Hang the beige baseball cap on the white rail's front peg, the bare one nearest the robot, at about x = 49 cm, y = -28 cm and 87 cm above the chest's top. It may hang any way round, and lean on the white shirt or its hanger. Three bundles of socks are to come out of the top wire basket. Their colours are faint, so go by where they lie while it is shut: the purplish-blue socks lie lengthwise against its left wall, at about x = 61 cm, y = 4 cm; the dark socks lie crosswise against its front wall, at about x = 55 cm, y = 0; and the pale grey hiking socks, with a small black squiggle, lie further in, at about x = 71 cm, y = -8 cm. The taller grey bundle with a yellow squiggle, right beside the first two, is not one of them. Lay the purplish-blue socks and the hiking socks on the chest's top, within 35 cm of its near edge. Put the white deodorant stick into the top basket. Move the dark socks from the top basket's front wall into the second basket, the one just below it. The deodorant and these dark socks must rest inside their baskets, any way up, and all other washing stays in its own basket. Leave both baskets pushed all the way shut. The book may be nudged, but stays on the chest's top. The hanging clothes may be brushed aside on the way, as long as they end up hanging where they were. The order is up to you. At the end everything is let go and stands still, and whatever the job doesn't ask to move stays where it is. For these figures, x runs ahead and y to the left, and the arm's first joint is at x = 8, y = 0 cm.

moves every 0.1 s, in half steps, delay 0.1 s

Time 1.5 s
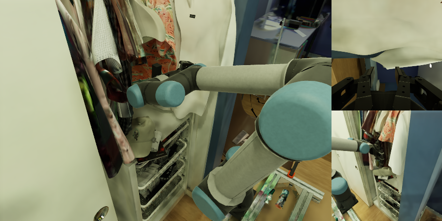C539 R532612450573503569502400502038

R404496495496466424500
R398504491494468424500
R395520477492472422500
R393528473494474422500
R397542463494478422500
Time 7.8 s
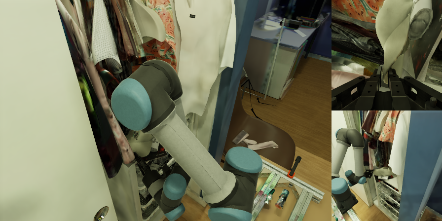C539 R468697414442487581511597523010

R516466492506504496490
R528460489508506494490
R547458481512510490490
R559462478516512490490
R567462476518514489490
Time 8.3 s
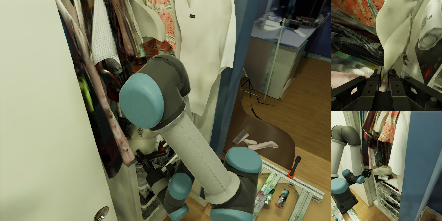C539 R474689411445484582516594529010

R567460476518514489490
R557440478522516487490
R549418481528516487490
R518388493532516491490
R496374502532512493490
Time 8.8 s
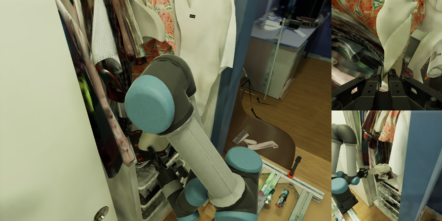C539 R487675406454474585530585543010

R476362507532512497490
R476362507532512495490
R476364509532512495490
R480364511532512495490
R484362516532510497490
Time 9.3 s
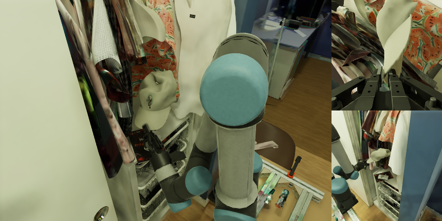C539 R483645408460455580538571559010

R487362520530510497490
R493364524528510497490
R497364526528510495490
R503366530526510497490
R509364534526510497490
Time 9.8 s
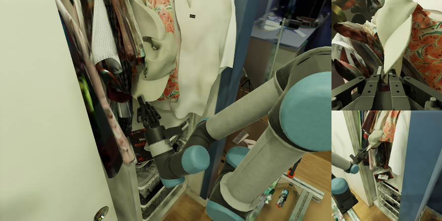C539 R481614413464439570546554571010

R513368538524508497490
R517368540524508497490
R519370543522508497490
R521370545522508497490
R523370545522508497490
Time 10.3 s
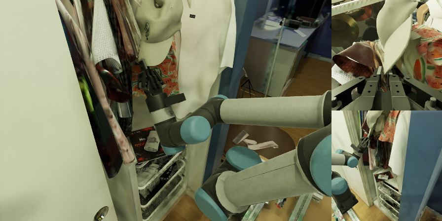C539 R484584422467427560552539576010

R523370545522508497490
R523374545520508497490
R523378545520506497490
R527394549516504498490
R529406553512504498490
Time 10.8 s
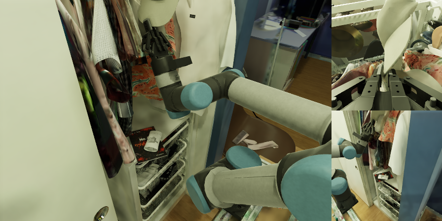C539 R490556433468419549557525578010

R530426557
R530436559
R525456547
R519466535
R508484516
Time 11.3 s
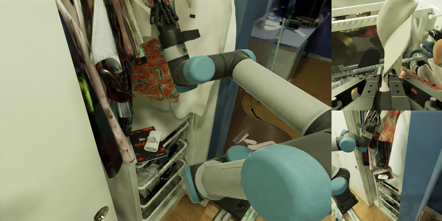C539 R496541444468418547559522578010

R504492508
hold
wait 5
R512500512
R523502527
R535506539
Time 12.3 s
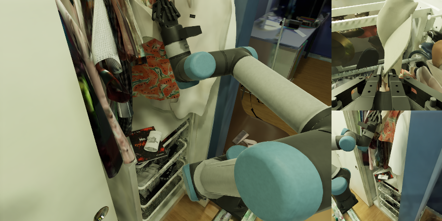C539 R498540447468418547559522578010

R539508543
R541510543
R541510543
R533514537
R525516531
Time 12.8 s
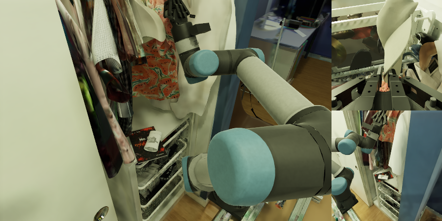C539 R507541457468418547559521578010

R515516520
R512514516
R506508508498500500526
R504506504498500500526
R500504500500500500526
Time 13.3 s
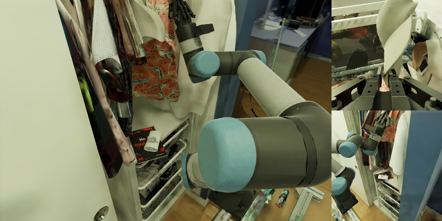C539 R510543460468418547559522578015

R500504500500500500517
hold
hold
hold
hold
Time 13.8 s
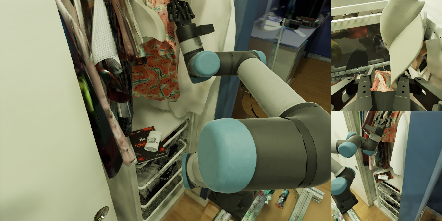C539 R510543460468418547559522578036

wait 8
R502514494
R502528486
R503538480
R503538478
R503550466
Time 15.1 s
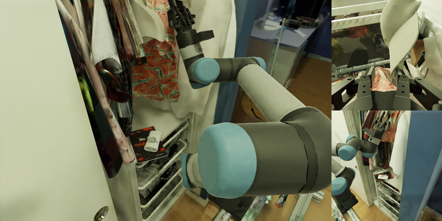C539 R510550458468418547559522578036

R503560452
R504572432
R502578420
R498590424492488510464
R492596436484476518464
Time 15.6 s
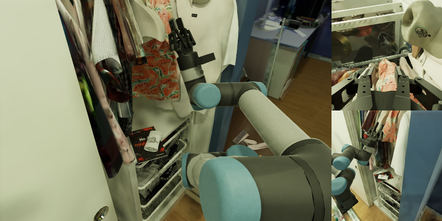C539 R511565445468418548558523578036

R483600462469456533464
R479600477461444541479
R474600489453438549495
R474600489453440547500
R472600489451440549500
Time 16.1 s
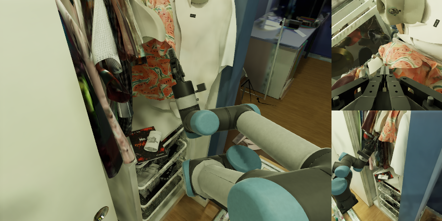C539 R507588437471424559515557581001

R472602489451442551500
R470604487449444553499
R472606485449446553499
R475606481447448553499
R475608477447450553499
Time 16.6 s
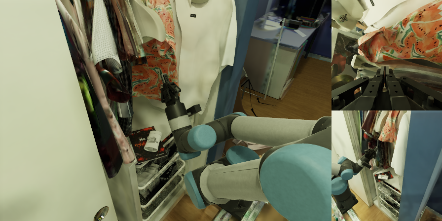C539 R500612434469439573456577546001

R477608473444454554499
R479610471442456556499
R483610468440460558499
R485612466440462558499
R489610464440466560499
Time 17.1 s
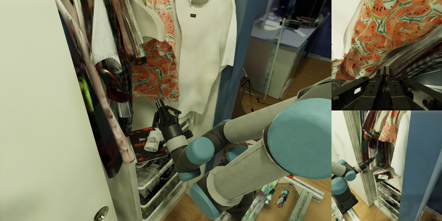C539 R496637428464461584417555490001

R491610464440470560499
R495570476461482539499
R498528490484494516499
hold
hold
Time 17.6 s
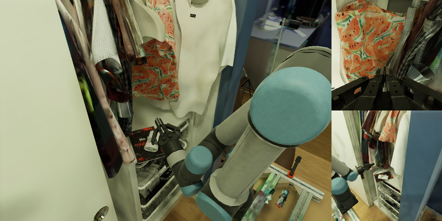C539 R494654422460476588409520464001

hold
R498538488477492525499
R499578474455486549499
R501608466438484566499
R503606468440488566499
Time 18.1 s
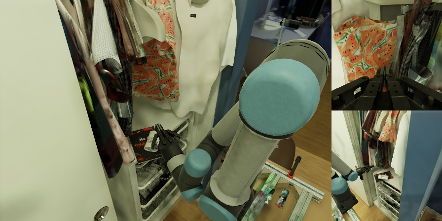C539 R494662419459484590410495458001

R503602472440492568499
R503600474442496570499
R501600480442502572499
R500600484444506572499
R496602492444508572499
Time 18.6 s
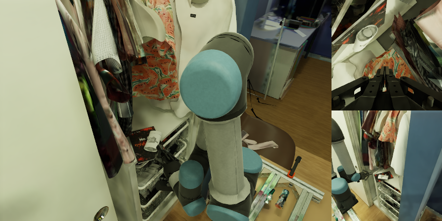C539 R495686413458504591433431472001

R496602498446512573499
R492606504448516573499
R492608508450518573499
R490614516450520573499
R487618522450522575499
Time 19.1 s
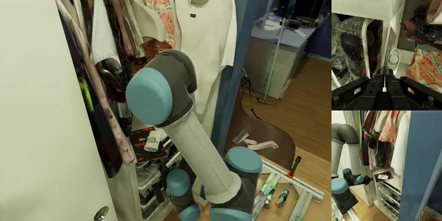C539 R494711413462520590483402514001

R485622530450526573499
R485626532450526573499
R487628538450528571499
R489630542452530571499
R489626546452532567499
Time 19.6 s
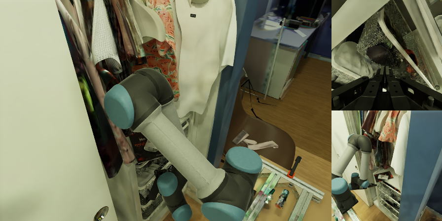C539 R491739421464534587544424548001

R491624546454532565499
R493604542460528555499
R497588536467522547499
R499556524477514529499
R500540516485510520499
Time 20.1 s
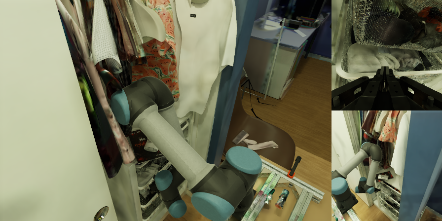C539 R489763430465545582580469551001

R500524510492506512499
R500522510492506510499
R500512506494504506499
R500506502
hold
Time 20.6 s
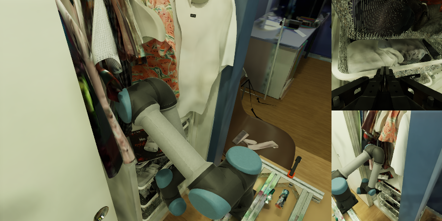C539 R489768432465548580585480549001

hold
R494504512500498500499
R489508524500496502499
R483512536498494502499
R483514538496494502499
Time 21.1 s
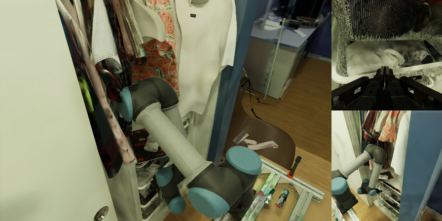C539 R487769435463548580584481550001

R483516536
R485514532498496502499
R487514526
R489514522
R492512516
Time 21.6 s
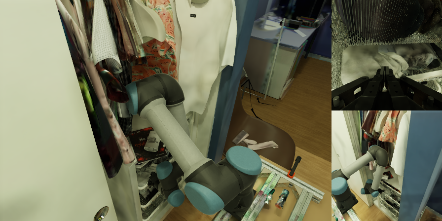C539 R484772442460549578583483553001

R496510514
R498506508
R500504502
R500504494
R500504490
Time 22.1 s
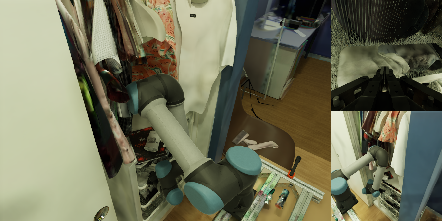C539 R483773444460549578583483553001

R500506486
R502504486
R505504482498500496499
R507502480496500496499
R509502476494500494499
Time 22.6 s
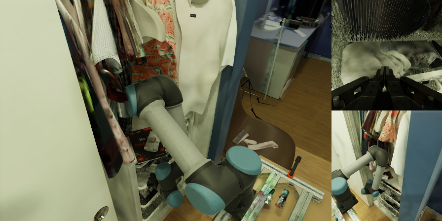C539 R483774441461549578583482553001

R509502472494500494499
R511502470494498492499
R511502468492498494499
R515502464490498492499
R517502462490498492499
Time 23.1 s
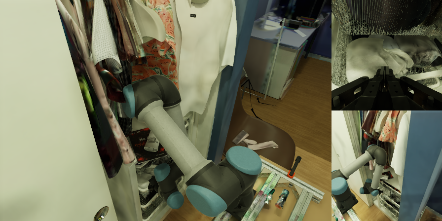C539 R485774436463554575582480554001

R521502457490498488499
R525502453488498488499
R534502443484500484499
R544502439483502480499
R554502431481502473499
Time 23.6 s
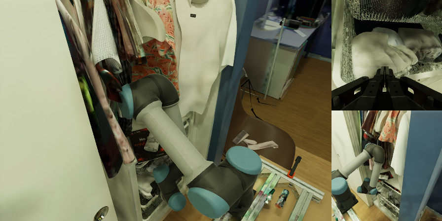C539 R491774427469564570580477556001

R562502426479502471499
R570502424477502469499
R572502424477502467499
R576502426479502467499
R576502428479502467499
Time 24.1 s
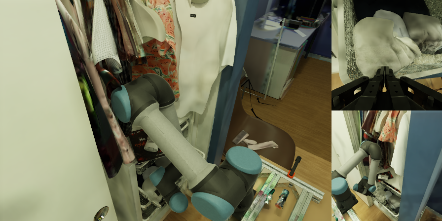C539 R506775411487580559574469559001

R574502434479502469499
R570502438479500469499
R562502446483500476499
R553502451485500478499
R543502461489500482499
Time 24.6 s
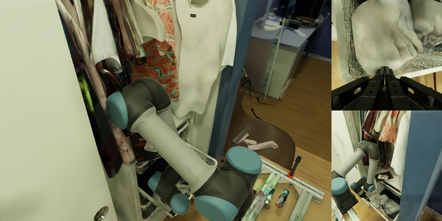C539 R521775397507589546567462564001

R537502469490500484499
R522502483494500492499
R510500490
R502500496
hold
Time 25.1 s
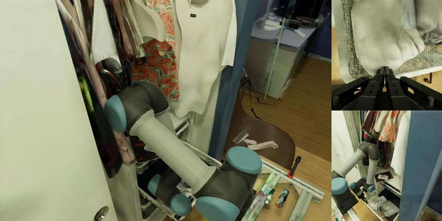C539 R526775392514590541564460566001

hold
hold
R502474500
R500446500
R494422516504504504499
R487418532508508508499
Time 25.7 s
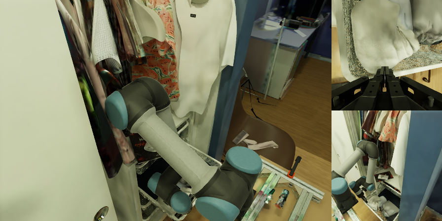C539 R526767392514590541564460565001

R480416573515518520499
R475416603521524529499
R478420631527528537499
R484424638527528537499
R494428642527522539499
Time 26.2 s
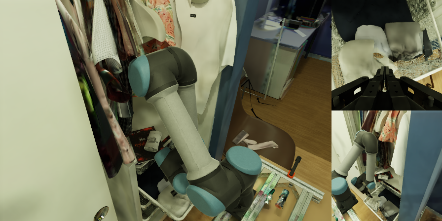C539 R522751412504585552581466548001

R500428644527518539499
R502426644531506539499
R498424642533498537499
R494422636537484533499
R490420634539476531499
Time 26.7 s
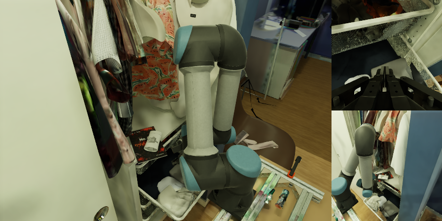C539 R521734445484569570592484537001

R493430614537472521499
R495442598536472513499
R498464568526480505499
R501474550520486503499
R501488524510494500499
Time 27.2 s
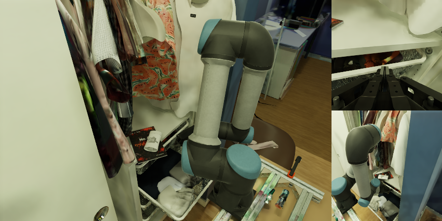C539 R520721467461546580585485550001

R502494512
hold
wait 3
R496504514500498500499
R491508526498496502499
R485512536498494502499
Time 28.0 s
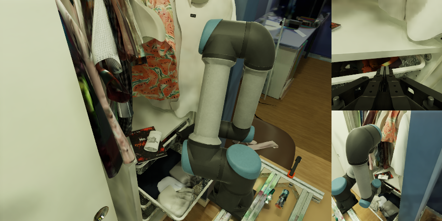C539 R519721471459544580584484552001

R483514536498494502499
R481516533
R483516530498496502499
R487514524
R489514520
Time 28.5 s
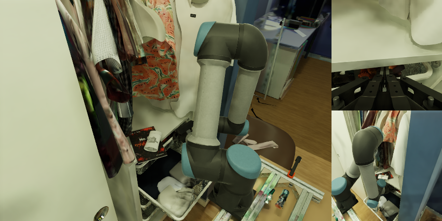C539 R516724478456544578582485555001

R492512514
R492510512
R496506506
R498502502
R500502494498500498499
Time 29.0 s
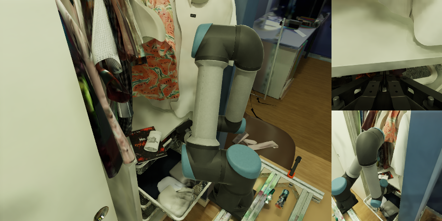C539 R515726481455544578582485555001

R500504490
R500504486498500498499
R500504486498500498499
R503502482492500494499
R505500478488500490499
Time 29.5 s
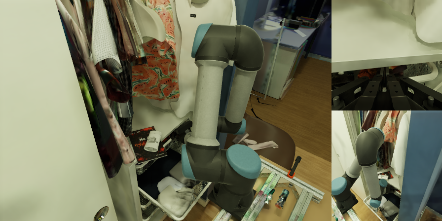C539 R515726479456546577582485556001

R507500472484498486499
R507500470484498484499
R509502468483498482499
R511502466483498480499
R513502464479498477499
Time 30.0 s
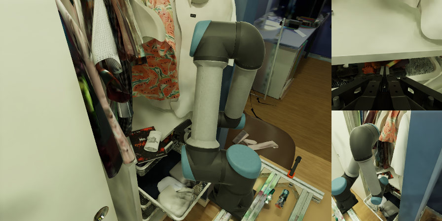C539 R517726474462560571579481558001

R515500462475498475499
R517500458473498475499
R521502459475498475499
R531502449479496479499
R542502441480496483499
